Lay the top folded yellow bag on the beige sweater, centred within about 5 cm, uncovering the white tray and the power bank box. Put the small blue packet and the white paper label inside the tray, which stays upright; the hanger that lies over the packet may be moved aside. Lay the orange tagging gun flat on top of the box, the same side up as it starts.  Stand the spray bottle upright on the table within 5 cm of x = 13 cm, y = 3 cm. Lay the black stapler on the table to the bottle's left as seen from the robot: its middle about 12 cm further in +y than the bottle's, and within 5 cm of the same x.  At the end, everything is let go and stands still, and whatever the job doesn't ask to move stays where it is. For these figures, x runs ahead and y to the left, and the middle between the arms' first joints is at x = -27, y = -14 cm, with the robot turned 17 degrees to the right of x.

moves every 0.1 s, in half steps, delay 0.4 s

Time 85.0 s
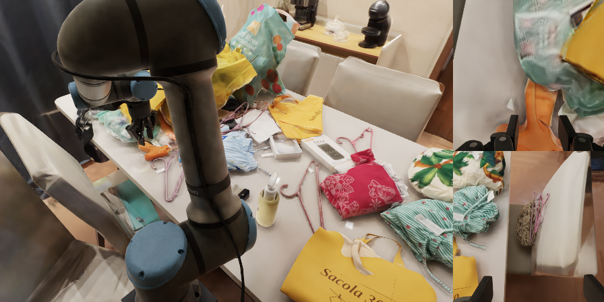C541 R647578274531588535572502431088 L423669456500600500546500589042

L503508501
L503506501500502500500
L503506501
L502506499
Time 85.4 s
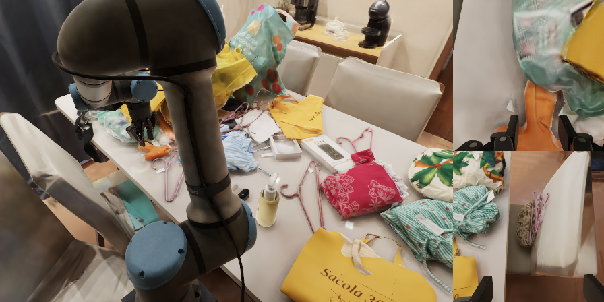C541 R647578274531588535572502431088 L423670456500600500547500588042

L502508499
L502508499
L502508499
L502506499
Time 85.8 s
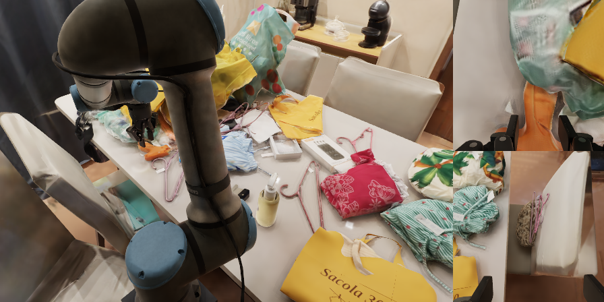C541 R647578274531588535572502431088 L423671456500600500547500588042

L502508499500502500500
L502508499
L502508499
L502506499
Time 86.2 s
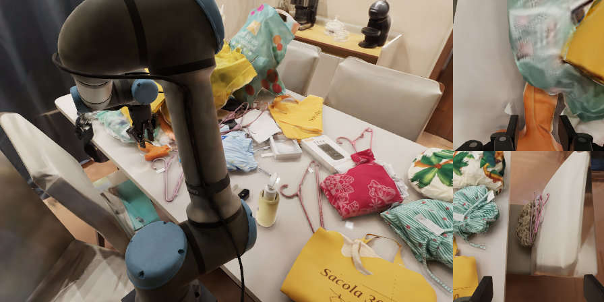C541 R647578274531588535572502431088 L423672456500600500547500588042

L502504499
L502506499
L502506499
L502508499
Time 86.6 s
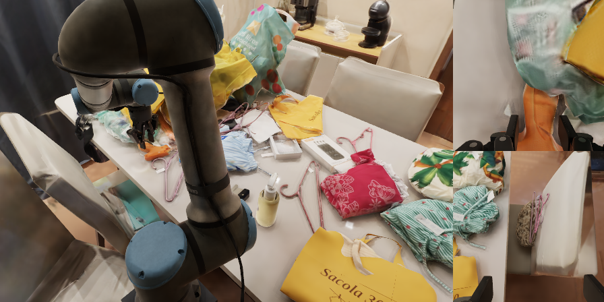C541 R647578274531588535572502431088 L423673456500600500548500588042

L502506499
L502508499
L502508499
L502508499
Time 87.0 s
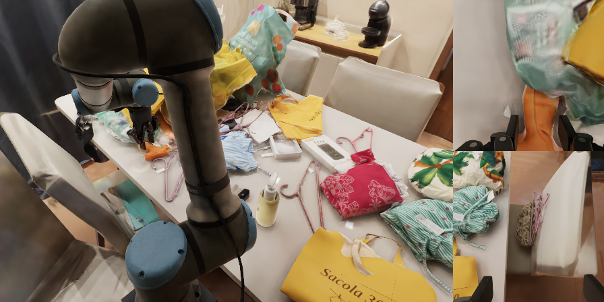C541 R647578274531588535572502431088 L423674456500600500548500588042

L502506499
L502504499
L502504499
L502504499
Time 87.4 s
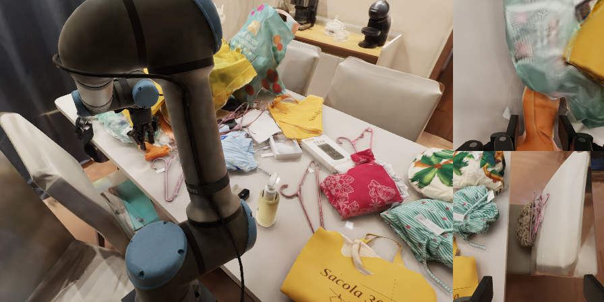C541 R647578274531588535572502431088 L423675456500600500548500588042

L502506499
L502504499
L502504499
hold
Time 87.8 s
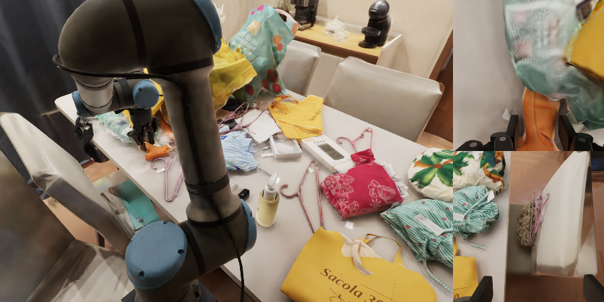C541 R647578274531588535572502431088 L423676456500600500548500588042

L500504500
L500504500
L500504500
L500504500
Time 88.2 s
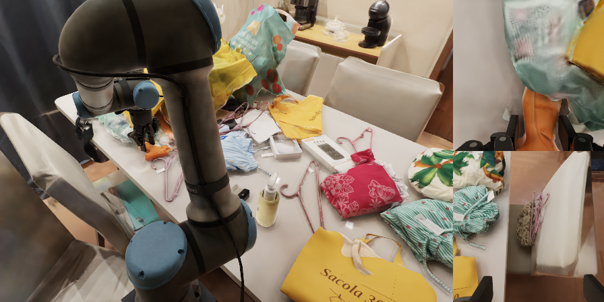C541 R647578274531588535572502431088 L423676456500600500548500588042

L500504500
L500504500
hold
L502504499
hold
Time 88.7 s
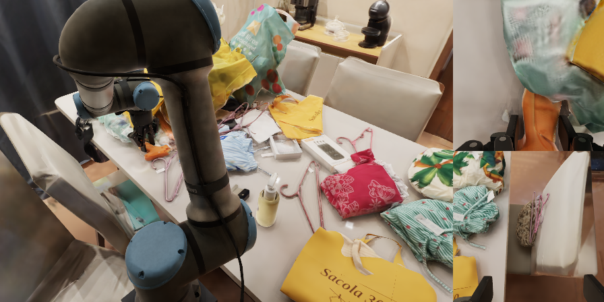C541 R647578274531588535572502431088 L423677456500600500548500588042

L500504500
L500504500
hold
hold
hold
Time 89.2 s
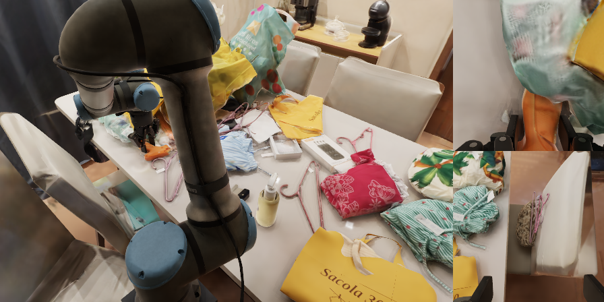C541 R647578274531588535572502431088 L423678456500600500548500588042

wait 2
L500500500499500498460
L500500500500500500460
L500500500500500500460
L498500501500500500469
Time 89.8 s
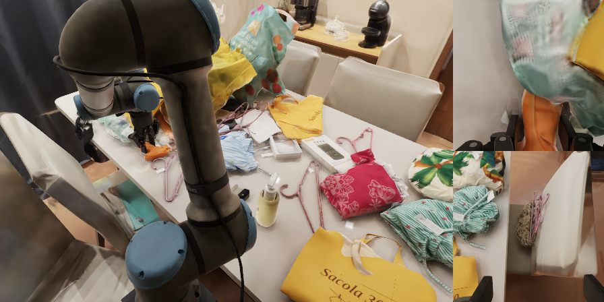C541 R647578274531588535572502431088 L423678456500600500548500588042

L499500498500500500469
L500500500500500500469
hold
hold
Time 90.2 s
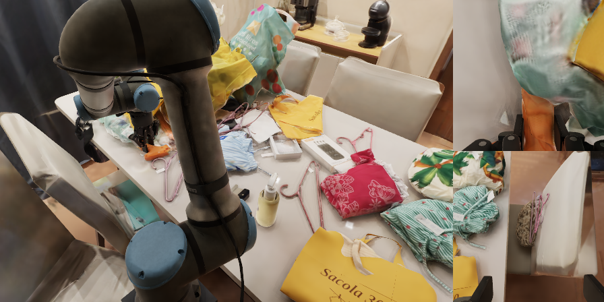C541 R647578274531588535572502431088 L423678456500600500548500588031

hold
hold
L510476486
L521454471500502500490
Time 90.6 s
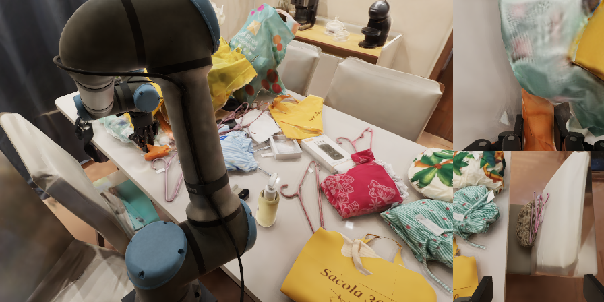C541 R647578274531588535572502431088 L423678456500600500548500588031

L545426460500512500490
L564416459500524500490
L574408459500530500490
L574408459500530500490
L574410459500530500490
L577410460501530502490
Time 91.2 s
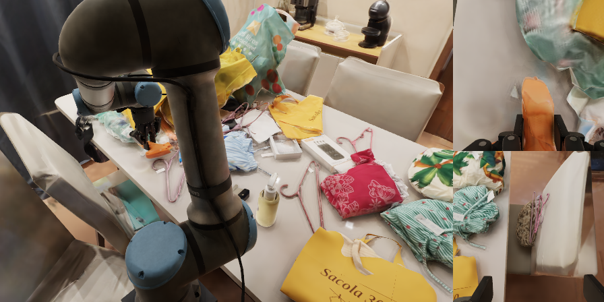C541 R647578274531588535572502431088 L430667450500600500554500584031

L575410461501530502490
L575410461501528502490
L546442476500518500490
L519472489500508500490
